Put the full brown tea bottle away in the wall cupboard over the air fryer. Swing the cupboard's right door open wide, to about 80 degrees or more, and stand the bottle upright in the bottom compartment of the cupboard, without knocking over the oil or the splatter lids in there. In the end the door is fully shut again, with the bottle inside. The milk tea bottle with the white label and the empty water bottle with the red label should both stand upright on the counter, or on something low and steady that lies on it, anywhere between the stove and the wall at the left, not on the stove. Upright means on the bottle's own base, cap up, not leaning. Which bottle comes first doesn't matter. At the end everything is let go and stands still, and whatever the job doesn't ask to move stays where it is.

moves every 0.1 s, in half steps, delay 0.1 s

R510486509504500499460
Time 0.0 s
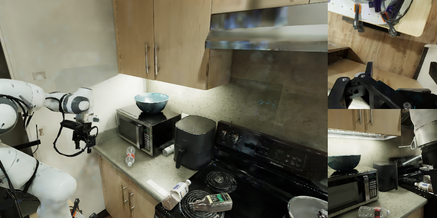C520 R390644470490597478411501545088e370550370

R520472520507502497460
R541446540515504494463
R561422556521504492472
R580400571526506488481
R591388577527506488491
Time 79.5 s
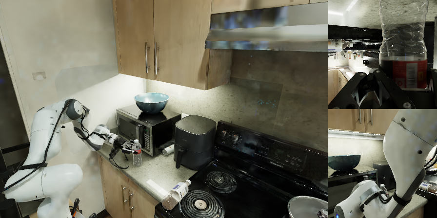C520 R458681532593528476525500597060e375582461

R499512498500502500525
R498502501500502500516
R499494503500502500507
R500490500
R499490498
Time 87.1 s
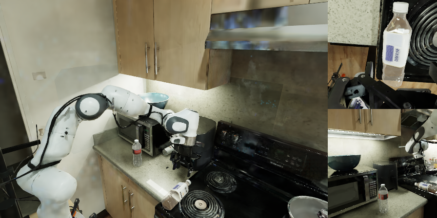C520 R524668452485597481578500437088e423565436

R507504497
R504502499
hold
hold
hold
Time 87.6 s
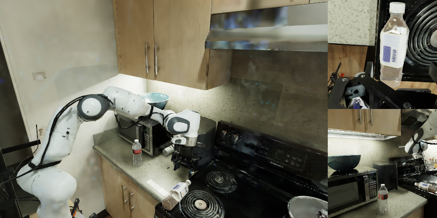C520 R525668451485597479578499437088e424567437

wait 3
R498520501
R501540502501502497500
R500568500503502497500
R503594497505502496500
R506596498504502494500
R504602494504500494500
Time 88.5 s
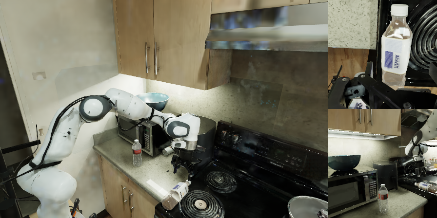C520 R524677451484597481576500435088e426569439

R504604494504498494500
R502586495504496494500
R500574496504496494500
R500562496504496494500
R501544497505496496500
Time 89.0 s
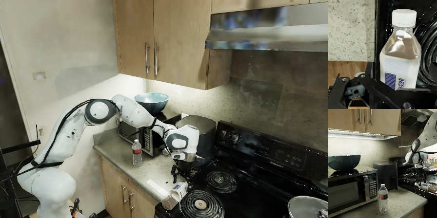C520 R524691450484597481575499434088e428574442

R501530497505494496500
R504520499503494497500
R504514500504494494500
R503512501504496494500
R503512501504496494500
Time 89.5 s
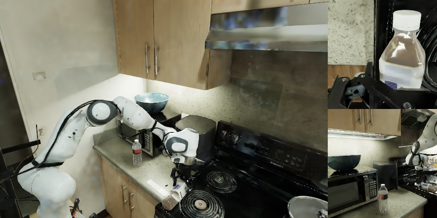C520 R524694449484597481575499434088e429575443

R501512502503496497460
R501512502503496497460
R499510503503496497460
R500506500504496499460
R497500499502498499460
